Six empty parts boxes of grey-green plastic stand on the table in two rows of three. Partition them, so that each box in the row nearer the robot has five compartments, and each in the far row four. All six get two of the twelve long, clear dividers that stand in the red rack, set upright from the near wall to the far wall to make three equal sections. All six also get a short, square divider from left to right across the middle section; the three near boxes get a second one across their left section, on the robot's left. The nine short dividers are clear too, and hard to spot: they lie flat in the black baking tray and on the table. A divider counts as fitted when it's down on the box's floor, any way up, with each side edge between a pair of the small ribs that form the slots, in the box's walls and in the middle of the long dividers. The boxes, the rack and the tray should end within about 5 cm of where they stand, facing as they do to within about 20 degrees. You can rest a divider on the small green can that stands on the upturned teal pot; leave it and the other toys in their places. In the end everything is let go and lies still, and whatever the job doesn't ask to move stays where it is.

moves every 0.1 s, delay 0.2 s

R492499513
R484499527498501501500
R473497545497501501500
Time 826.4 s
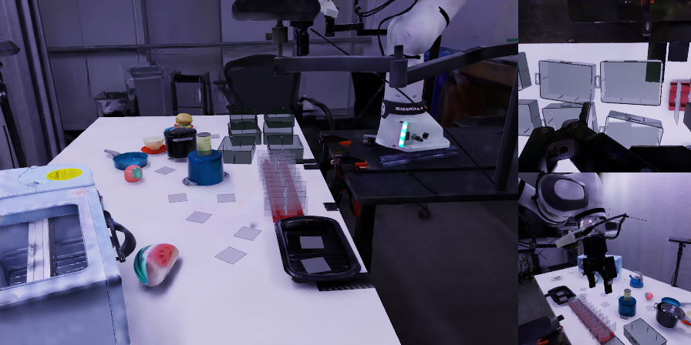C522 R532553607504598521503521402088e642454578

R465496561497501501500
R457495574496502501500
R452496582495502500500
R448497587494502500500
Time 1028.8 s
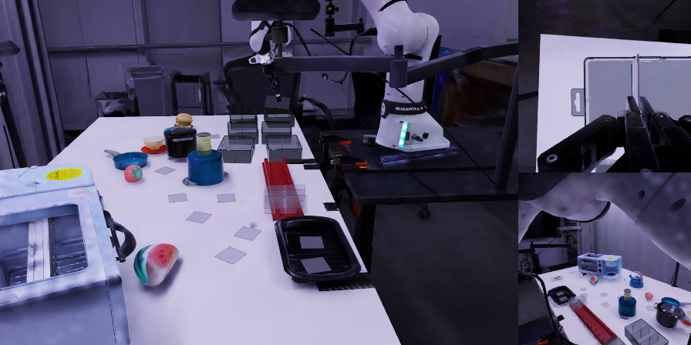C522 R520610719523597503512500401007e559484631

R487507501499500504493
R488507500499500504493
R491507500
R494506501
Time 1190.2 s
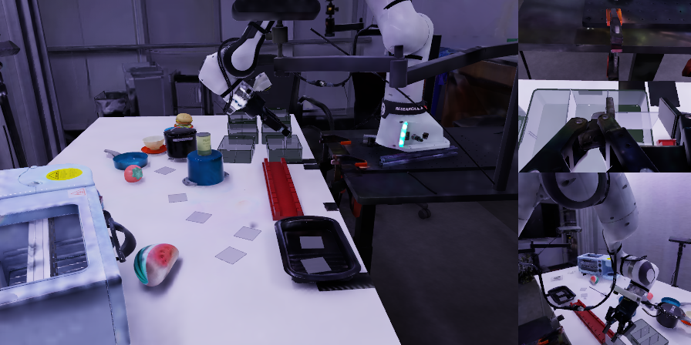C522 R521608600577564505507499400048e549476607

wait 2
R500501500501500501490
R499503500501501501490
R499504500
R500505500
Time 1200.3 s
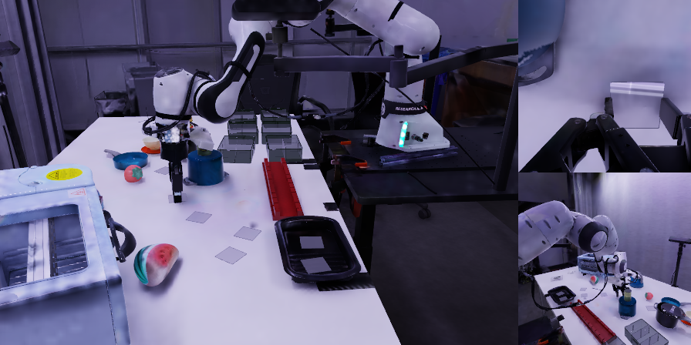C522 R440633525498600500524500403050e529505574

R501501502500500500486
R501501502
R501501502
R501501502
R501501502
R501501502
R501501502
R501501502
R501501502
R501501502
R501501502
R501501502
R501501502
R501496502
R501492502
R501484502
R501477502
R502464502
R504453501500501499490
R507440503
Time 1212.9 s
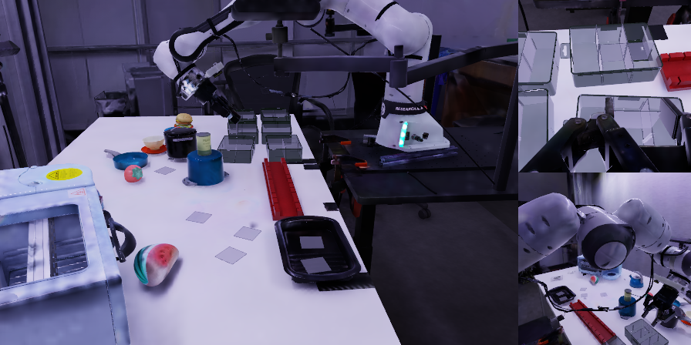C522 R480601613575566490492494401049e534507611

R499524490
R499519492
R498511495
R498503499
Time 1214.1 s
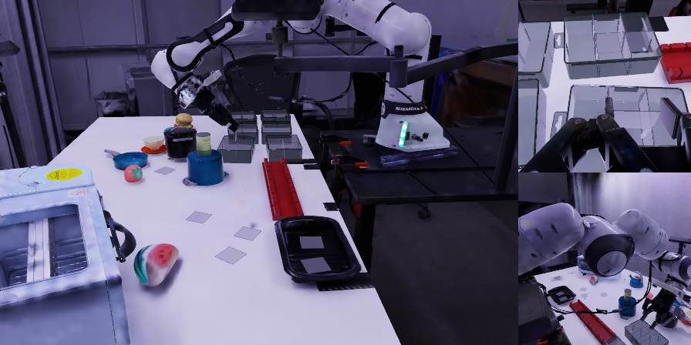C522 R479608611576565491492495400049e532512608

R502499499
R502499499
R502499499
hold
hold
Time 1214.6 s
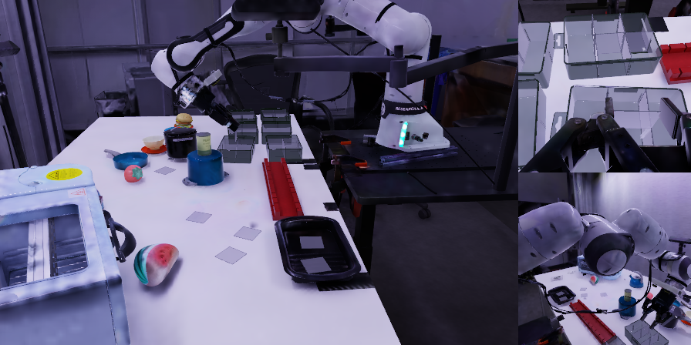C522 R479607611576565491492495400049e532512608

hold
hold
R499503500
R498506500
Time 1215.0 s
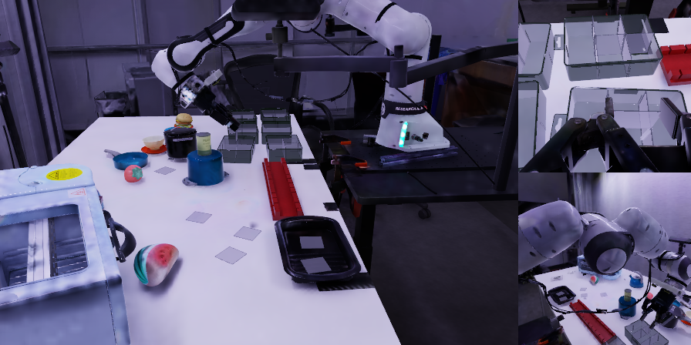C522 R479607611576565491493495400049e532511609

R498508500
R499508500
R500507500
R500507500
R499506500
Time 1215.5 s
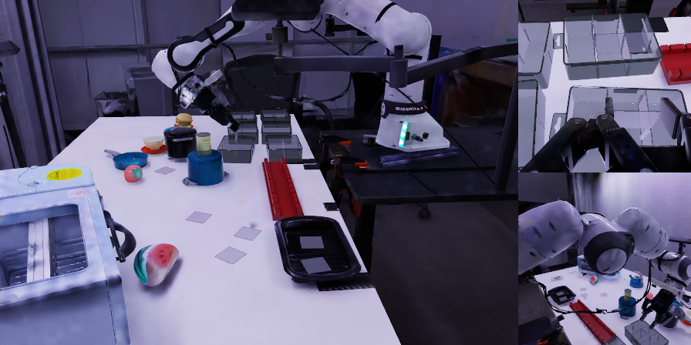C522 R479607611575565491493495400049e532511609

R499505500
R499505500
R499505500
R499504500
R498504500
R498503501
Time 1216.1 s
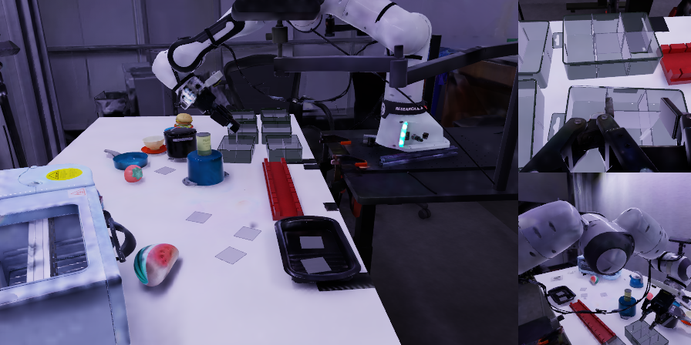C522 R480608611576565491493495400049e532511609

R498503501
R498503501
R498502501
R498500501
R498498501
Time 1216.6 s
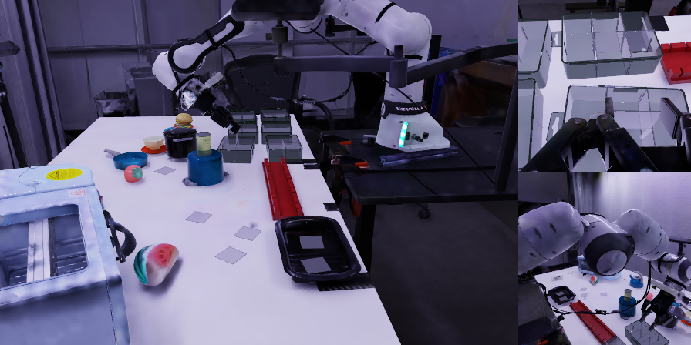C522 R480609611576565491492494400049e532512609

R498496500
R499496500
R500497500
R502498500
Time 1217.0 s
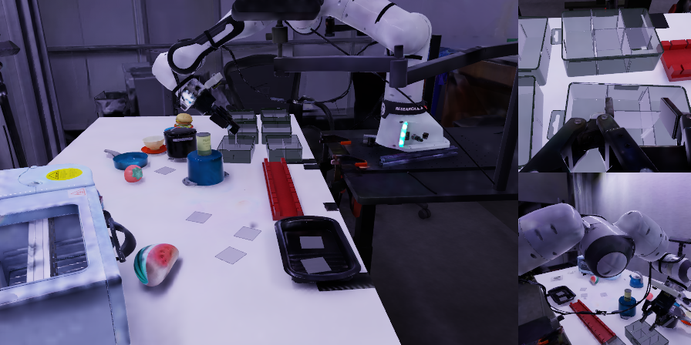C522 R479610611575565490492494400049e532513609

R502498500
R502498501
R503498501
R502498501
R502498501
R502498500
R501499500
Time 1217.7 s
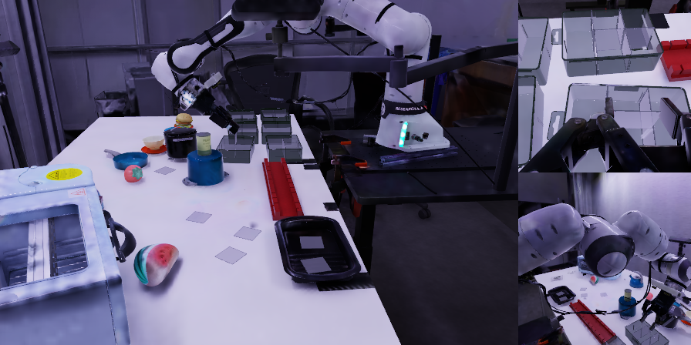C522 R479609611575565491492495400049e532513608

R500501500
R498503500
R498505500
R498506500
R498507500
R498508500
R498509500
R498509501
R497511501
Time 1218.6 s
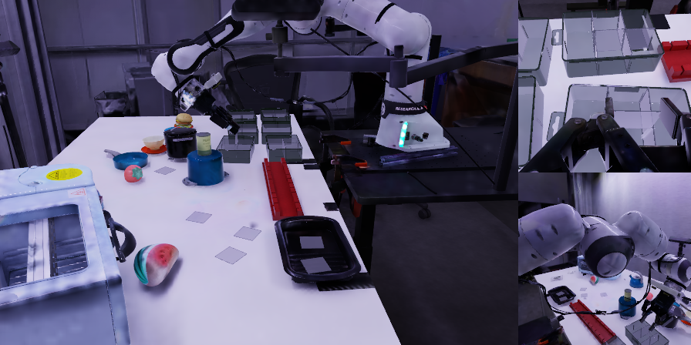C522 R479610611576565491493495400049e532513608

R496513500
R497514500
R497515500
R497515500501500501490
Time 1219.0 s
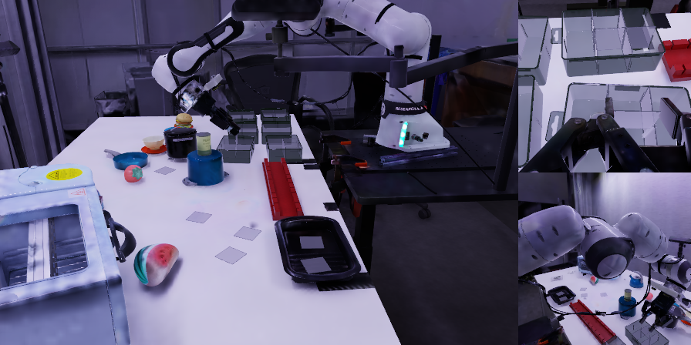C522 R479611611576564491493495400049e531514608

R497515500
R496515500502500501490
R496516501
R495514501
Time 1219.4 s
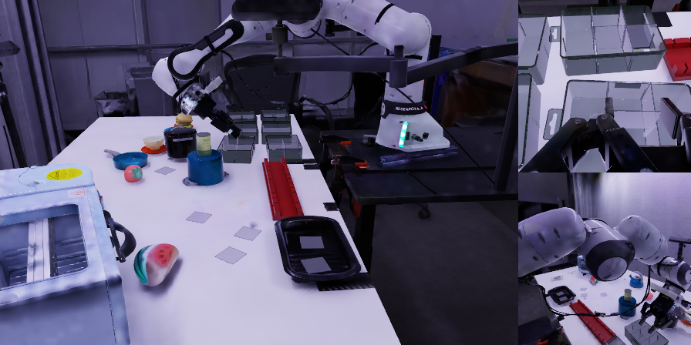C522 R480613610577564492493496400049e531516608

R495512501
R495510502
R495509502
R495509502
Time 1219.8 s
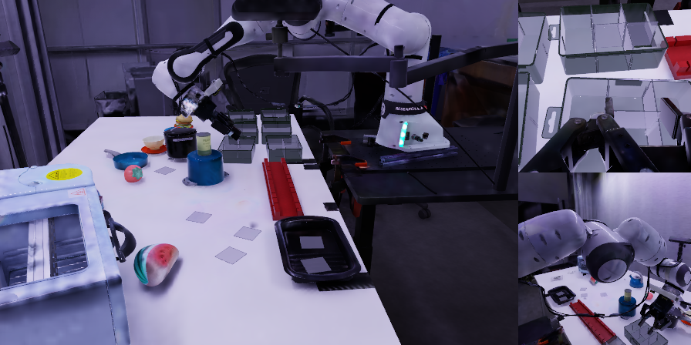C522 R480615610577563493493497400049e531517608

R495509502
R495508501
R497506500
R498503500
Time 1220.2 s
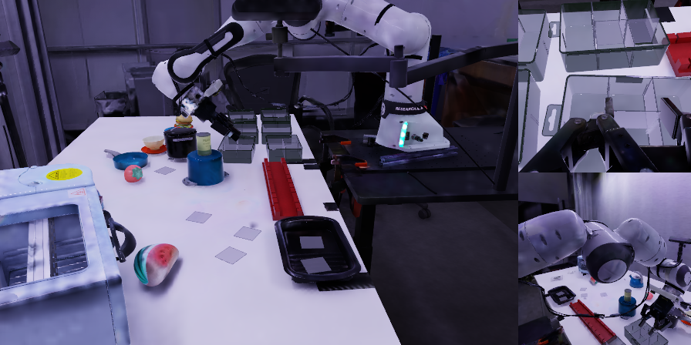C522 R480616610577564493493497400049e531517608

hold
hold
hold
R500499499500500500514
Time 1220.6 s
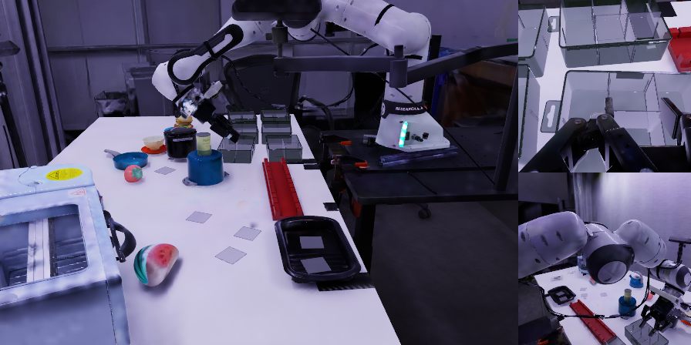C522 R479617611576565493493498400049e530518607

R500499499500500500513
R500499499500500500513
R501499499500500500505
hold
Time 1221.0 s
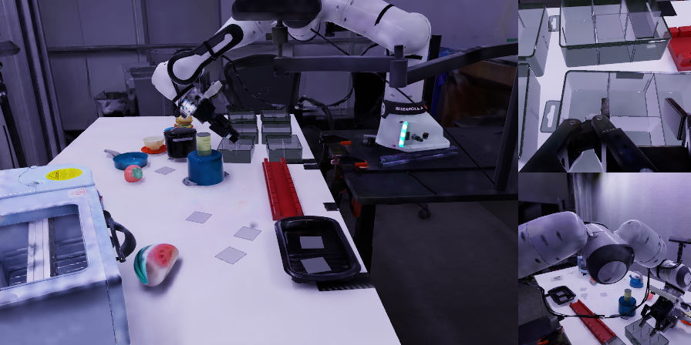C522 R479617611576565493493498400059e530518607

hold
hold
hold
hold
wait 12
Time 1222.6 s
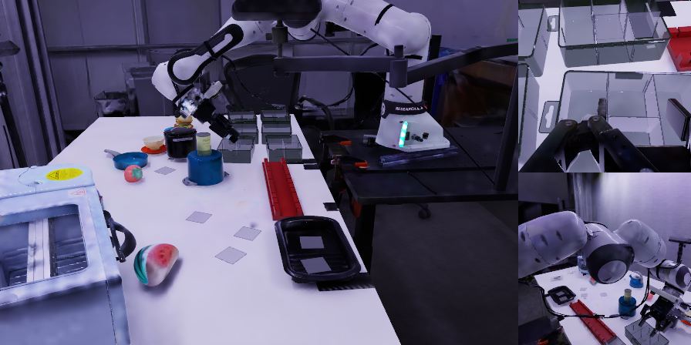C522 R479617610576565493493498400061e530518607

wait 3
R500494500
R499486500
R499476499
R500467497500501501500
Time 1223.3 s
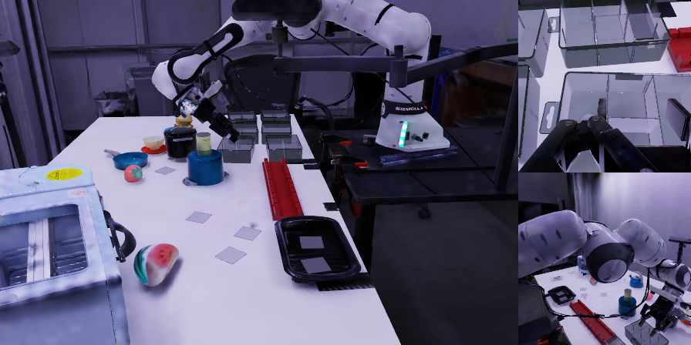C522 R479616610576565493493498400061e531517607

R500463483500502503500
R499463469500503504500
R496468449500504508500
R494475435501504511500
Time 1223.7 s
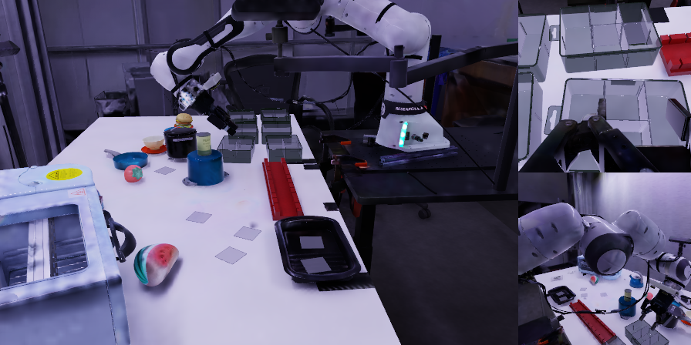C522 R477609608574567492492498400061e532511607

R494478423502504514500
R494478417503505516500
R494479415504506518500
R494480415505507519500e523446473
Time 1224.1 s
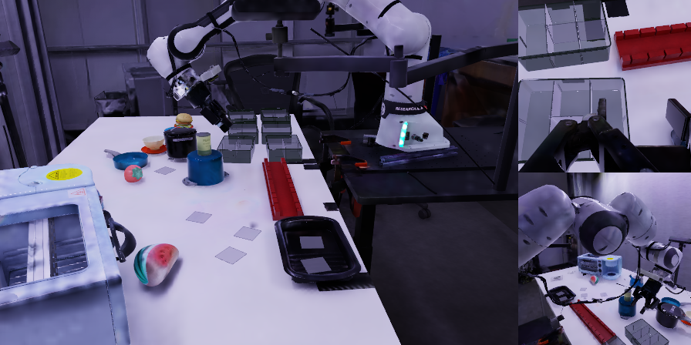C522 R473602589565575489487496401061e535498604

R494487415506507520500e521452469
R493494414507507520500
R492504414508506521500
R491511414507507521500
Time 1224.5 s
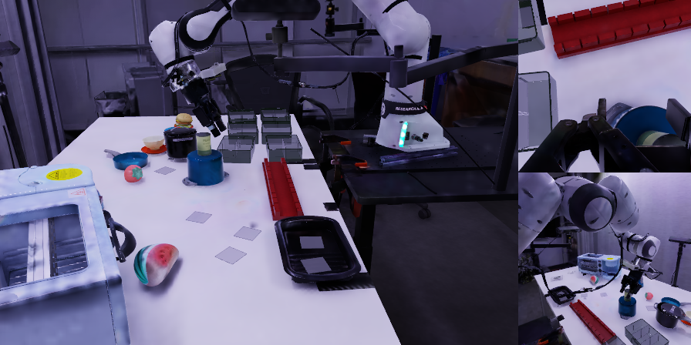C522 R468598562547587487479497402061e540485597

R490517414507507520500
R488520417508506520500
R485522419509505519500
R482524419509505519500
